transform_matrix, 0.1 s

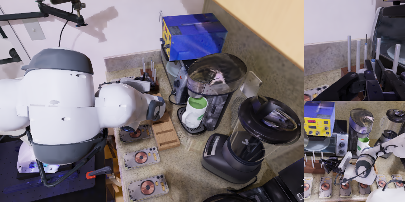R 466 282 110, 42 91 1, 91 -42 -1, 8. Camera 324 -455 749, 15 65 -75, 97 -23 0
matrix: 0.000 0.907 0.421 0.466 -0.014 -0.421 0.907 0.282 1.000 -0.006 0.013 0.110; gripper: 0.008

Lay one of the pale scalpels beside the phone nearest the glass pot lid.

matrix: 0.001 0.908 0.418 0.463 -0.005 -0.418 0.908 0.280 1.000 -0.003 0.004 0.132; gripper: 0.000
